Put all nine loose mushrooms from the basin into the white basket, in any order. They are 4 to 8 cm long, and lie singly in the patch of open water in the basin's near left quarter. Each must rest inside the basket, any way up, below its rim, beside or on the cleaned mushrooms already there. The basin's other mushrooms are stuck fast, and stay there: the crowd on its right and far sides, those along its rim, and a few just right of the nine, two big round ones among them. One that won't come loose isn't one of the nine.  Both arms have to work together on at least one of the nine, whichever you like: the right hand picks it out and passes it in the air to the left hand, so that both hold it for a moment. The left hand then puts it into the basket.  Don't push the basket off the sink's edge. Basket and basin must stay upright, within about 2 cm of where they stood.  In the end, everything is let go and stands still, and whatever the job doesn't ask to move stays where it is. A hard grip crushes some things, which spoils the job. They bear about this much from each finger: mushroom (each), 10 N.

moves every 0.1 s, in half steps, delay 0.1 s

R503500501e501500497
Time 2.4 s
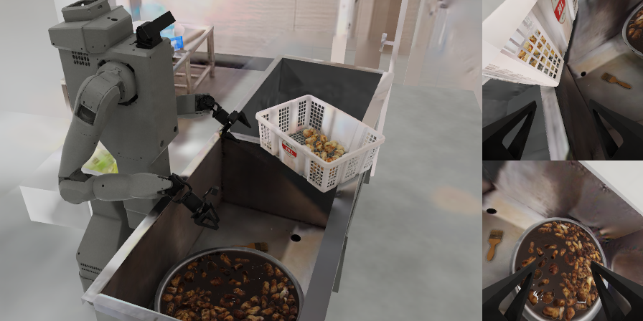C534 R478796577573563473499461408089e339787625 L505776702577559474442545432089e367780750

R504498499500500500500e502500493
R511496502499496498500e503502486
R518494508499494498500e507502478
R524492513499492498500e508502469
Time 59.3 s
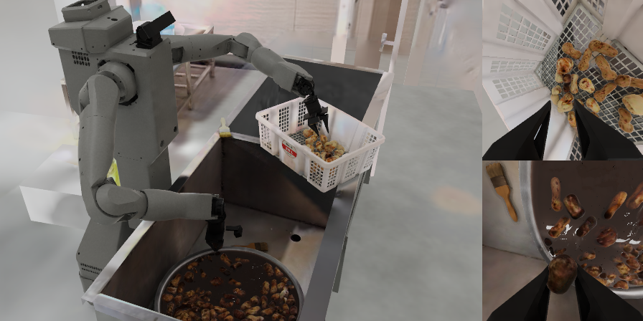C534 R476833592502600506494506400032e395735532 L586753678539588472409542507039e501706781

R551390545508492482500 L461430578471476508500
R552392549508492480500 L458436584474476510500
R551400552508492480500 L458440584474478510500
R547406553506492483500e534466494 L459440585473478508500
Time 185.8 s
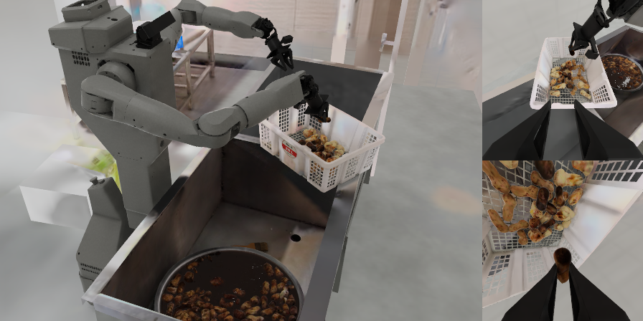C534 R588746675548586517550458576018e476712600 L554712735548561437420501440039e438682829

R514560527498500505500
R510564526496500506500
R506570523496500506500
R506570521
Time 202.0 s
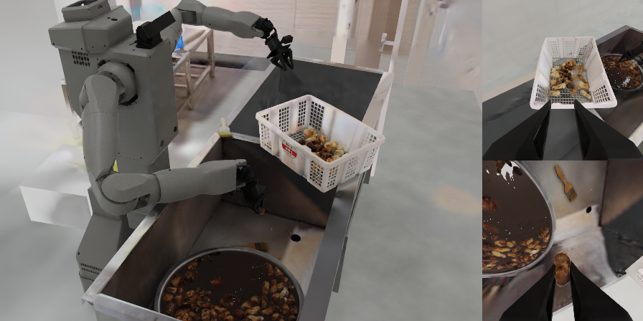C534 R519788595532593518553466578020e408727531 L554712735548561437420501440039e438682829

R541412587509498484500
R541414587509500484500
R542414591509500484500
R541414594510498486500
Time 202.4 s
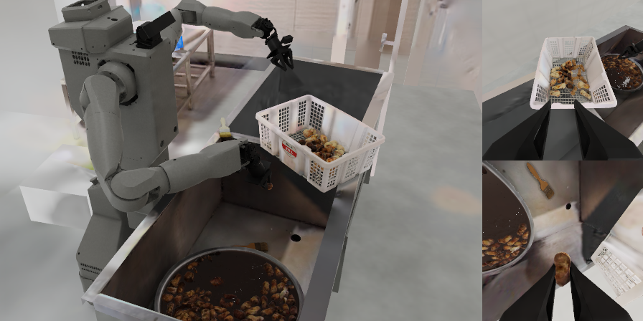C534 R527771611542588524550456575020e416726534 L554712735548561437420501440039e438682829

R541416594510498486500
R542416596510498486500
R540418596510498486500
R539424594511498490500
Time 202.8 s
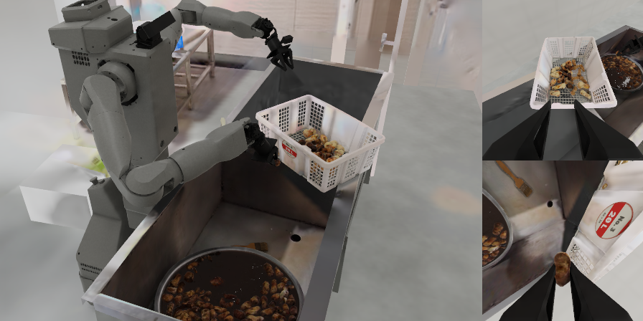C534 R535756628550582529546447571020e428726540 L554712735548561437420501440039e438682829

R537430589511496496500
R533442577509496501500
R530448566507498502500
R527454562508498504500
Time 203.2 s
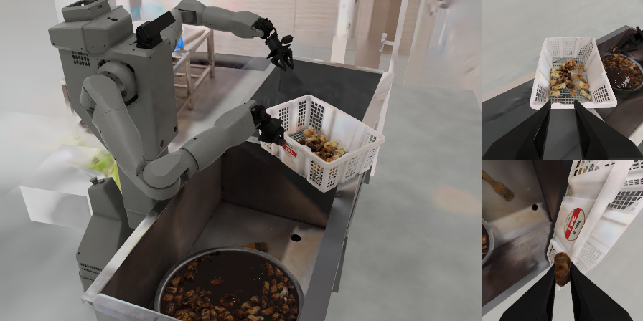C534 R541744642549580535544442569020e439724548 L554712735548561437420501440039e438682829

R527456562508496504500
R530458564508496504500
R529458566508496504500
R529462566504498505500
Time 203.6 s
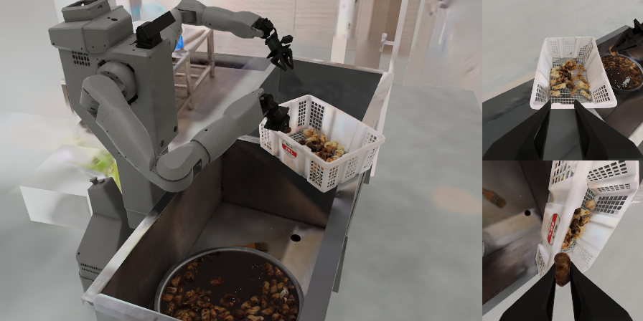C534 R546737654545580540545441567020e449722556 L554712735548561437420501440039e438682829

R529464568503498508500
R529468573500498506500
R529472574500498506500
R528480575498498507500
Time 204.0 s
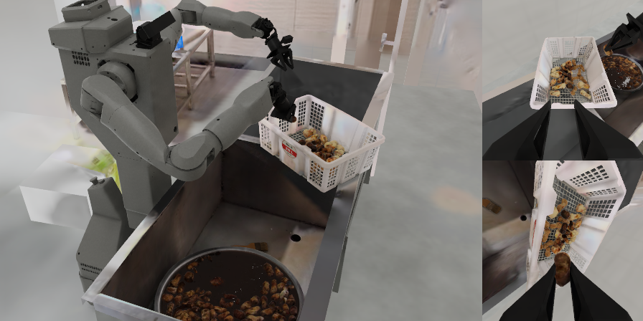C534 R552732665541582541548443567020e459719567 L554712735548561437420501440039e438682829

R529490574496498508500
R528504575496498508500
R526514576496498508500
R523528568495498508500
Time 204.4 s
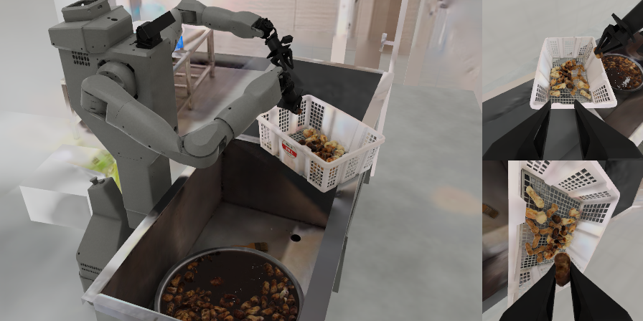C534 R558732678536585539551447568020e468716580 L554712735548561437420501440039e438682829

R521538563495498508500
R518546555496498508500
R515552548496498508500
R513560540495498510500
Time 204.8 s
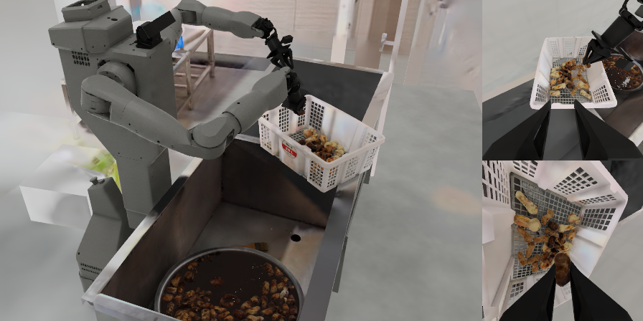C534 R562741688530588536554453570020e472717592 L554712735548561437420501440039e438682829

R511566534495500510500
R507568531496500508500
R507568530496498508500
R505570524495498508500e507508536
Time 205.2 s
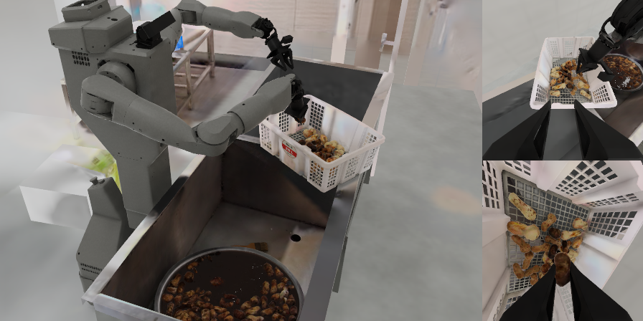C534 R564755692524591533557459572020e474720600 L554712735548561437420501440039e438682829

R504568522496498508500e506506534
R502538516
R505528513499500503500
R504532511
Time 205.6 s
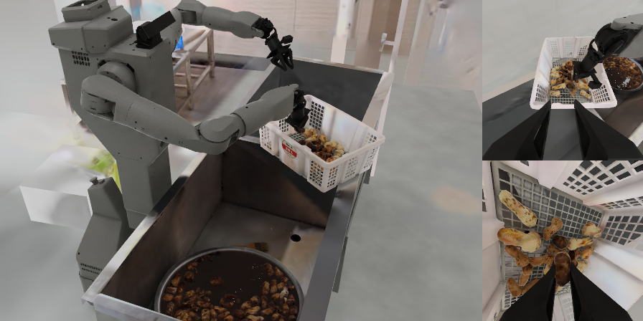C534 R565766694520593530558464573020e474722605 L554712735548561437420501440039e438682829

R500538513
R496530512
R496526508
R502520506500500500500
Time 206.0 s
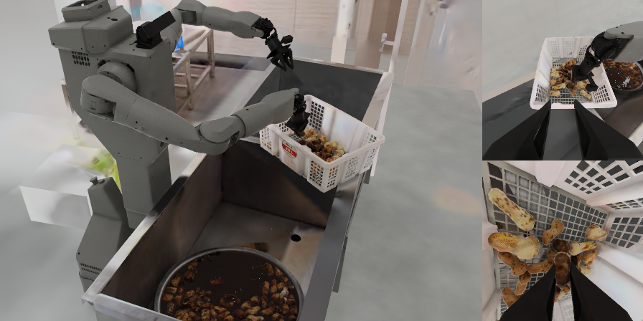C534 R565772696519593531558464573020e474724607 L554712735548561437420501440039e438682829

R502518506
R501516508
R499516509
R499516509e503496508
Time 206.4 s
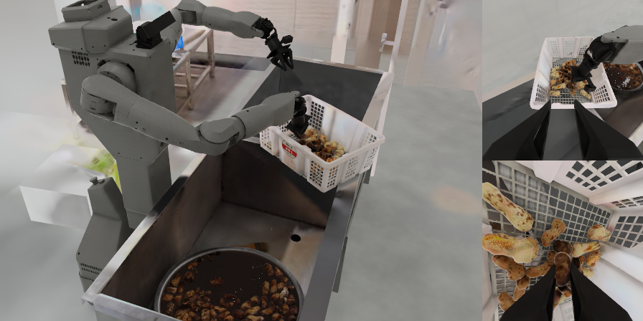C534 R566775696519593531559464573020e474725607 L554712735548561437420501440039e438682829

R498516507e503494508
R500510504
R502498506
R500496506
